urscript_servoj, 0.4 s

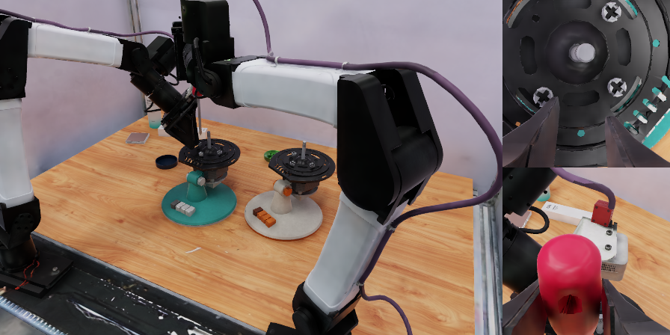R joints 60 79 70 8 28 0, 294 37 373, 85 52 -1, 52 -85 -1, 28. L joints -20 99 81 -41 34 33, 355 92 161, 20 -67 -72, -90 -41 12, 26. Camera -369 -308 585, 81 28 -52, 33 -94 1
servoj([1.0399, 1.3736, 1.2234, 0.1430, 0.4951, 0.0003]) # right
rq_move(172) # right
servoj([-0.3523, 1.7316, 1.4201, -0.7184, 0.5871, 0.5829]) # left
rq_move(178) # left

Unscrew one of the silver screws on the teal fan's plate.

servoj([1.0398, 1.3812, 1.2266, 0.1377, 0.4910, -0.0014]) # right
rq_move(255) # right
servoj([-0.3554, 1.7150, 1.4399, -0.6193, 0.5604, 0.5842]) # left
rq_move(177) # left
